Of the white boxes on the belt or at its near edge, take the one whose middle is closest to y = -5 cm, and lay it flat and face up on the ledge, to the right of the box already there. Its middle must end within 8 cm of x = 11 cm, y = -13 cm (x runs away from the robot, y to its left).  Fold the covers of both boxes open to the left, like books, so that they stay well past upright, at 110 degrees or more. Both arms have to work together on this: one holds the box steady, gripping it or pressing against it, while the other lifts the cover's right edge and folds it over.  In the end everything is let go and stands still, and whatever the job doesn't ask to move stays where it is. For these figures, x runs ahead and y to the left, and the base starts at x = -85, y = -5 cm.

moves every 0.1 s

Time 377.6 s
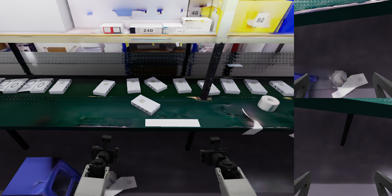C539 R586685363508559580599488499089e576657212 L443683365494558581599516497089e446657213 E500538

R488482502498494500500 L495479502498503500491 B500500499
R477463503497489500500 L490461503495506499491
R472448507498486499500 L483447511496508500484
R476444509499486499500 L478444517497507501490
R477457503498486499500 L482461523496507501483
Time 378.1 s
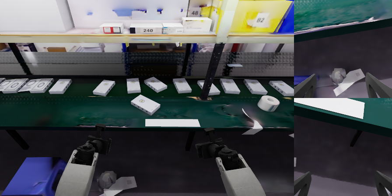C539 R574669364493564576597488519089e585655217 L438665369503565576598513486067e433654221 E500538

R477466498498487499500 L485474529496507500490
R483479496498491499500 L489486524497506500495
R483488491497491499500 L487493525496505501489e438469532
R483491487496490499500e590463518 L482497530495505502489e447468537
R481491483495487498500e588459520 L481499536494505501494e460469542
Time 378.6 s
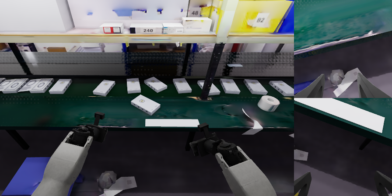C539 R564662362481566572594490534089e603650222 L437662380513570570596509474046e414644236 E500538

R478488479495485497500e582457522 L477490543496505501489e470469547
R473489476495483497500e573457522 L478487543497505501489
R472491474494482498500e563459522 L482490539497505500494
R472491474494482498500e553462522 L485493537496505500490
R475489476496483498500e543465522 L485494537496505500489
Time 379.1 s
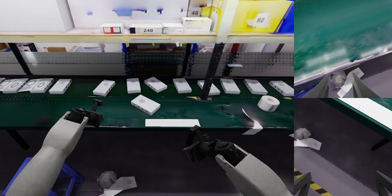C539 R551660353467572561583492555089e625637229 L431659398520575563593505464027e405631257 E500538

R478488482497486498500e532471520 L484494536496505500494e489467540
R481488486498488499500 L482491538497505500489e491464541
R478488487498488500500 L481489540497506500489e497462544
R476491485498488500500 L480490541496505500494e503462545
R477491484497488500500 L481491543496505500489e511459549
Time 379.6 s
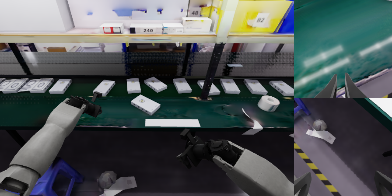C539 R539658344456576548569495572089e634627238 L426658413526578556590502456007e404617274 E500538

R480491487498489500500e513478522 L483491543496506500489e517458551
R483489490498491500500 L485491541496506499500e523459550
R489489495500494500500 L491491534497505499500e524463544
R488490495500494500500e507484516 L495492523498503500500e517474530
R485497489498493500500e508482517 L498493513e509486515
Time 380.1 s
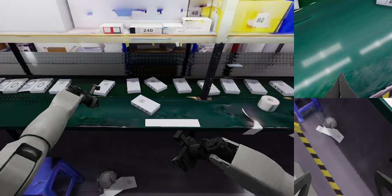C539 R531656338451579538559498581089e638620245 L421655426529581551587500451000e410604289 E500538

R488495491498494500500 L500497504
R494488502501496501500 L501504498
R493492499501496501500e506486512 L500507497
R492497494500496500500e507484513 L500506497
R495497495499497500500 L500503498
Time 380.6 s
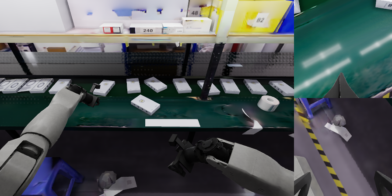C539 R527656335448579532553501585089e640614251 L421655427529581551587500450000e411603290 E500538

R495490502501497501500 L501502499
R493493499500497501500
R495498497e504489508
R497498498e504490506
R500496500
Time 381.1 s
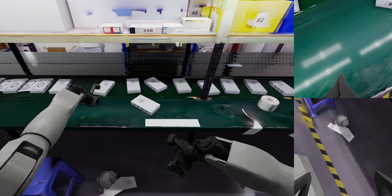C539 R525654334447579529550502587089e641611254 L421655426530581551587500450000e411604290 E500538

R502493505
hold
R498499499
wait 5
B505500498
B510500496
B515499495
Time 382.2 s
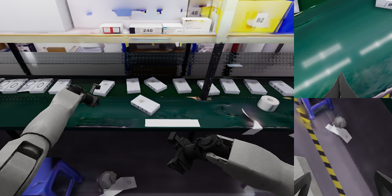C538 R529652336447579531550500587089e645609255 L424654427529581551587500450000e414603291 E500538

B518499494
B519499494
B520499494
B520499494
B520498494
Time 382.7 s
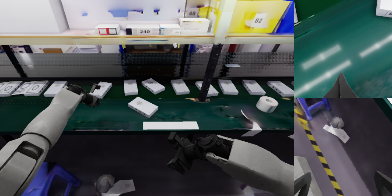C538 R531656334447579530550500587089e647613253 L426658425529581551587500451000e416606288 E500538

B520498494
B520498494
B520498494
B520498494
B520498494
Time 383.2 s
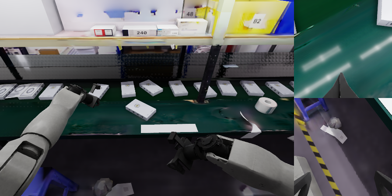C539 R532651333447579531550500586089e648608252 L428653424530581551587500450000e418601288 E500538

B520498494
B519498494
B519498494
B519498494
B520498494
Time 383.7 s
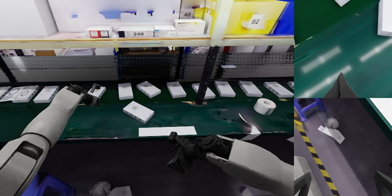C538 R531652343447579531550500586089e646609261 L426654434530581551587500450000e416603297 E500538

B520497494
B520497494
B520497494
B520498494
B520498494
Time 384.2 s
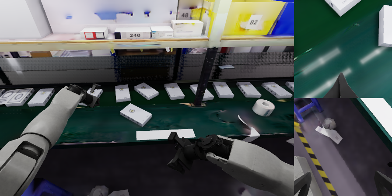C539 R525654340446579530549500587089e641611260 L420656430529581551587500451000e411604294 E500538

B520498494
B520498494
B520498494
B520498494
B520498494
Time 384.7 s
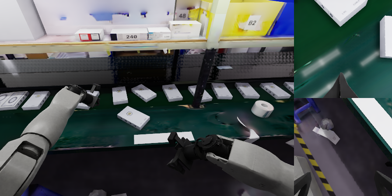C539 R528654338447579530550500587089e644611257 L423656429529581551587500451000e414604292 E500538

B520498494
B520498494
B520498494
B519498494
B519498494
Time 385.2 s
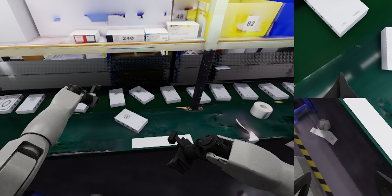C539 R529652337447579531551500586089e644609255 L425654428530581551587500450000e414603292 E500538

B519498494
B520498494
B520498494
B520498494
B520497494
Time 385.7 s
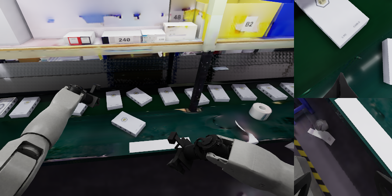C538 R528652338447579531550500586089e644610257 L424654429530581551587500450000e414603293 E500538

B520497494
B520497494
B520498494
B520498494
B520498494
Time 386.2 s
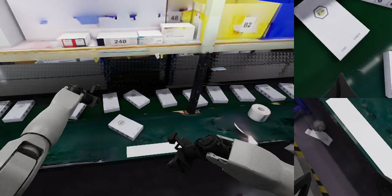C538 R532650334447579530550500587089e648608253 L427652424529581551587500451000e418601288 E500538

B520498494
B520498494
B520498494
B520498494
B520498494
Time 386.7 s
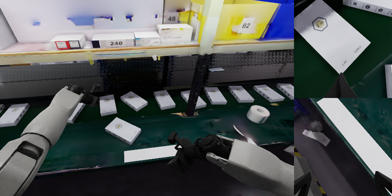C538 R528650339446579530549500587089e645608259 L423652429529581551587500451000e414601293 E500538

B520498494
B520498494
B520498494
B520498494
B520498494
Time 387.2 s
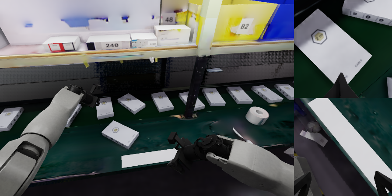C538 R526650334447579530550500587089e642607254 L421652425529581551587500451000e412600289 E500538

B520498494
B520498494
B520498494
B520498494
B520498494
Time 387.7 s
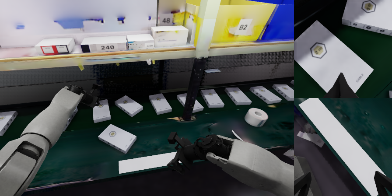C538 R530653338447579531550500586089e646610257 L426655429530581551587500450000e416604293 E500538

B520498494
B520498494
B520498494
B520498494
B520498494
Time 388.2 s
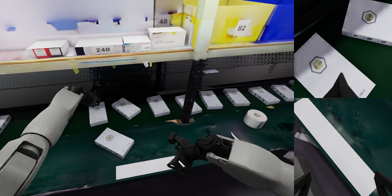C539 R528655332447579530550500587089e644612252 L423657423529581551587500451000e414605286 E500538

B520498494
B520498494
B520498494
B520498494
B520498494
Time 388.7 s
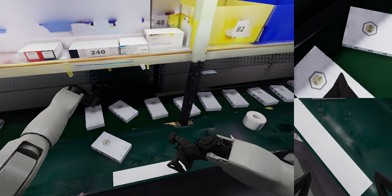C538 R528651338447579531550500586089e643609257 L424654430530581551587500450000e413602293 E500538

B520498494
B520498494
B520498494
B520498494
B520498494
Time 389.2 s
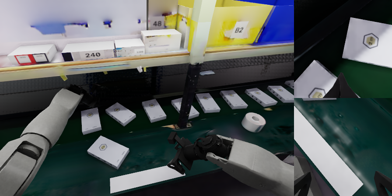C538 R528656336447579530550500587089e644614256 L423658427529581551587500451000e414607291 E500538

B519498494
B520498494
B520498494
B520498494
B520498494
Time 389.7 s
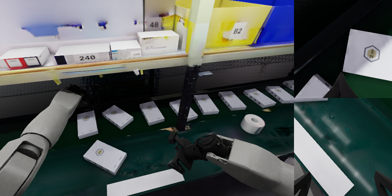C538 R529652336447579531550500586089e645610255 L425655427530581551587500450000e414603291 E500538

B520498494
B520498494
B520498494
B520498494
B520498494
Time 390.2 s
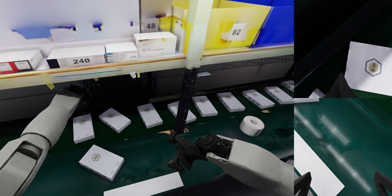C538 R529651338447579530550500587089e645608257 L425653429529581551587500450000e415601292 E500538

B520498493
B520498494
B520498494
B520498494
B515498496
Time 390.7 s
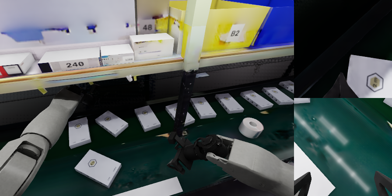C539 R529653337447579531550500586089e645610256 L425655429530581551587500450000e415604292 E500538

B510498498
B506499499
hold
hold
hold
hold
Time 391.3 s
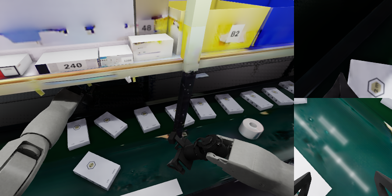C539 R529652337446579530549500587089e646610258 L424654427529581551587500451000e416603290 E500538

R500500500500500500460 L500514501
R500500500500500500460 L500529501
R500500500500500500460 L500527500
R500500500500500500460e506485508 L503530499
R500500500501500500461e507482510 L502531501
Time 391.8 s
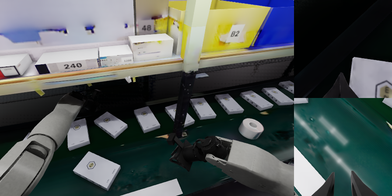C539 R528654335446579529548501587012e646608258 L423666427529581551587499451000e420604292 E500538

R503497502501500499477 L502533501
R505493508 L503532499
R500501499 L506521498
R498506493e505484509 L508512497500500499500
R498504496e506481510 L514504495500503499500
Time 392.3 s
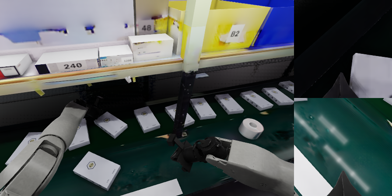C539 R529655335447580528548501588000e648605260 L425677426529581551587500451000e426606294 E500538

R501494504 L517503492500505500500
R503490511503501501500 L523502489500507500500
R501502499 L525504487499508500500
R500510492e504486507 L528505485499510500500
R499504496e504483509 L532504483499512500500
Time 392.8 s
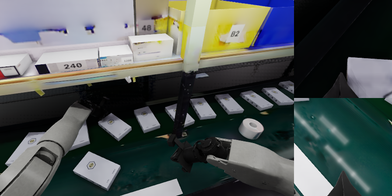C539 R529655335446580528548502588000e649600263 L436676422536580548580501440000e423609290 E500538

R502493506 L534504482499513499500
R502491509 L533503482499513499500
R500504497 L532503482499513500500
R499510492e502488507 L535503478498514499500
R499503497e503485509 L542507470496516497500
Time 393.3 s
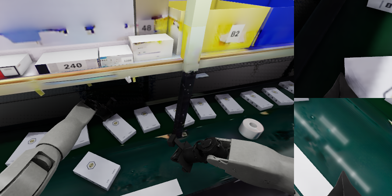C539 R529655335446579528548502588000e650597265 L446672419540579546568508427000e419611287 E500538

R501493505 L547512462494517496500
R501490509 L549519451491517496500
R500504497 L550526441489517496500
R499509492e502489506 L545533443486514495500
R500503497e502487507 L540543447484511495500e506519487
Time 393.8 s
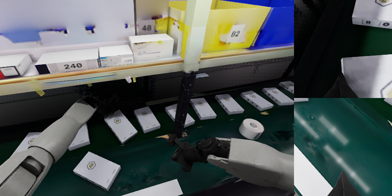C539 R529655335446579528548501588000e651594266 L451663418543576549559517421000e414611284 E500538

R501494505 L538548449482510494500e510519489
R501491508 L538548449482510494500
R500503497 L538548449482510494500
R500508493e501490505 L538548449482510494500e510519490
R500503498e501488507 L538548449482510494500e510519490
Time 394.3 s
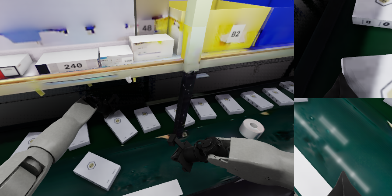C539 R529654335446579529548501588000e651591268 L451663418543576549559517421000e414611283 E500538

R500494504 L538548449482510494500
R500492507 L538548449482510494500
R501503498 L538548449482510494500e510519490
R500507494 L538548450482510494500e510519490
R500503497e500492505 L538548450482510494500
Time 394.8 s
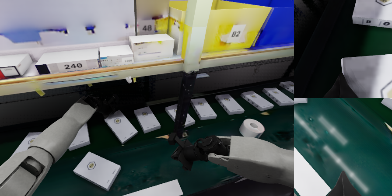C539 R529653336446579530548500587000e652589269 L451663418543576549559517421000e414611283 E500538

Re500492505 L538548450482510494500
R500500500 L500500500500500500500 B500500500
R500500500
R501504497 L503507498
R501505496 L503507498
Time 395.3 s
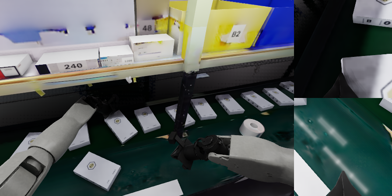C539 R529652337446578531549499587000e652587270 L451663418543576549559517421000e414611284 E500538

R501504497 L504506497e503500502
R501504497 L505504496
R500502498 L505504496
L505504496
L505504496
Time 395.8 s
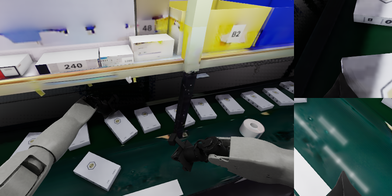C539 R530653336446579530549500587000e651588270 L450664418543577548559517421000e415610284 E500538

L505504496
L504504496
L504504497
R488503509499502499514 L503505497498501499500
R476506518499504499510 L503506497497501498500
R468507520499504500508 L503507497497501497500
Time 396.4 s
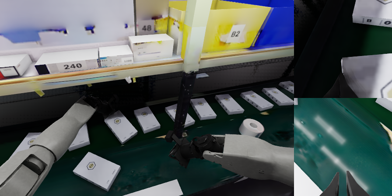C539 R526654342449579533553499585010e647590274 L451664418544576547559515421000e415610285 E500538

R464507517499503500508 L504509498496501497500
R467510516498504499509 L503510498495500497500
R469510518498504499506 L504510498495500497500
R467508518499504500511e468506525 L504511498496501496500
R467508519499504500510e467504525 L504511498496501496500
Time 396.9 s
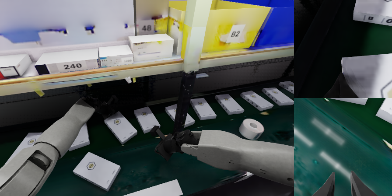C539 R512660350453581535560500580024e633596284 L450668419547577544560509420000e419609288 E500538

R468506520499504499506 L504511497495501496500
R467502523500505500511 L504511497495501496500
R466506520499504500510 L505511498495501496500
R468509517499504499506e465503519 L506511498495501496500
R468511516499504499511e464502519 L506510498496501496500
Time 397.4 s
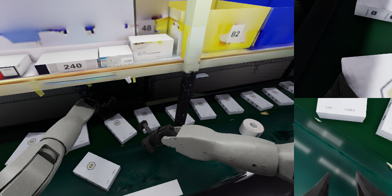C539 R498663361457582538567500575038e617599293 L449673419551577539560501420000e424608291 E500538

R467508518499504499510 L506509497496501496500
R468502523500504500506 L505508497496501497500
R478500512 L506505497497502498500
R482503507499502500510 L507504497498502498500
R485504508499502500510e482497508 L506504497498501498500
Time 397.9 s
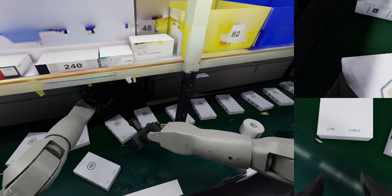C539 R488665368460582541571500571052e605601298 L449675420553576537560497420000e428606294 E500538

R486505511500503499506e482496509 L505504497497501498500
R484501507 L505503497497501498500
R485498507500501501500 L506503497
R489499505 L504503496
R492502505499501500500 L505502497
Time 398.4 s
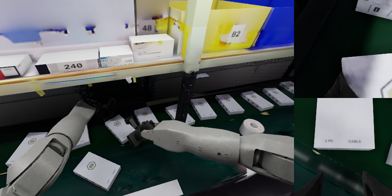C539 R483667372462582542573499569055e598600301 L449676420554576536560495420000e430605296 E500538

R492502504 L504503496
R491501503500501500500 L505503497
R493500501 L505504497498501498500
R495500499 L505505497497501497500
R498500499e499495503 L504505498
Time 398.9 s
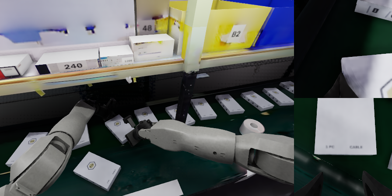C539 R481667373462582542573499568055e595601302 L449676420556575535560492420000e432604297 E500538

Re499495503 L504504498
L504504498
R498496502 L504505498
L504505497
R499501499 L504504498
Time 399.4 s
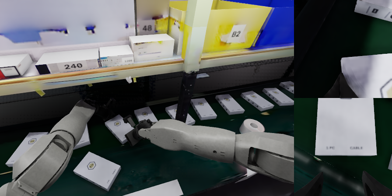C539 R481667373462582542574500568055e595600302 L449676420557575534560491420000e433603298 E500538

L503505497
L503505497
L502505497
L502505497
L502505497
L502505497
L503505497
R498513501 L503506497
R496525503 L503506497
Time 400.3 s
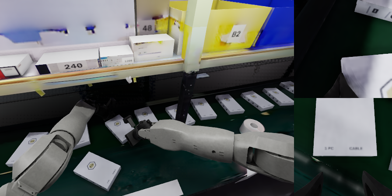C539 R481669375462582542574499568055e594600302 L449676420556575534560491420000e433604298 E500538

R496520502 L503506497
R496519498 L504506497
R496517501 L504506496
R497511503e493511495 L505506497
R495506504e492510496 L503508496
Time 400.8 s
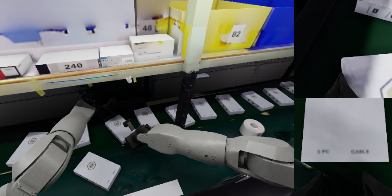C539 R479677376462582543574499567055e590603301 L449676420556575534560492420000e432604298 E500538

R494506504 L504508496
R492506503 L505507496
R492501505 L505507496
R494499503 L504507496
R497497502 L503508496
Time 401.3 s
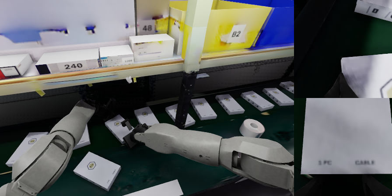C539 R477678378462583542574499567055e586605301 L449676420556575534560492420000e432604298 E500538

R498494501 L504508496
R498494501 L505507496
R499493502 L505507496
R499491502 L504508496
R498490502 L504508496
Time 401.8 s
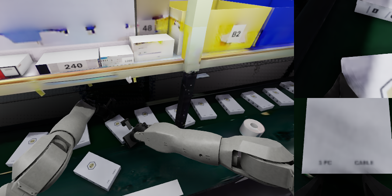C539 R477677378463583541573499568055e586604302 L449676420556575534560492420000e432604298 E500538

R499492502 L504507496
R499494502 L505507496
R499495502 L504508496
R499495502 L503508496
R499495502 L504507496
R499496502 L505507496
R499497502 L504507496
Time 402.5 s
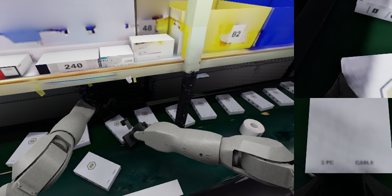C539 R476676377463583541573500568055e586604302 L449676420556575534560492420000e432604298 E500538

R500497502 L504508496
R500497502 L504508496
R499498502 L504507496
R499498502 L505507496
R500498502 L504508496
R500498502 L503507496
R500499502 L504507496
R500498502 L504507496
R499498501 L503508496
R499498501 L504508496
L504507496
L505507496
L504507496
L504508496
R498499502 L504508495
R496500504 L505508494
R495499505 L505508494
R493498504 L505507493
R493496503 L506507493
R494493502 L507507493
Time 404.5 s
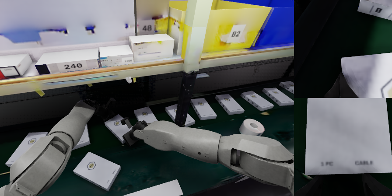C539 R476676379464584541574499568055e585603302 L448676420555575536561493421000e431604297 E500538

R494493502 L508507493498502500500
R494490501 L508507492498502499500
R494488501 L508507492498502499500
R494489502 L508507492498503499500
R495492502 L508507492498503499500
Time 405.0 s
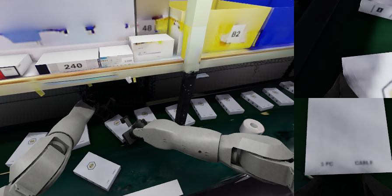C539 R476674379464584541574499568055e585603303 L448676420554575537561494421000e431605297 E500538

R496495501 L509507492497503499500
R496496501 L509507492497502499500
R496496501 L511506492497503499500
R496497501 L510507492497502499500
R496497501 L510507492498503499500
R496497501 L510507492498503499500
R496497501 L510507492498503499500
R496497501 L510507492497502499500
R496497501 L510507492497502499500
R496497500 L510507492498503499500
R496497500 L510507492498503499500
R496497501 L510507492498503499500
R499497496 L513507487497503499500
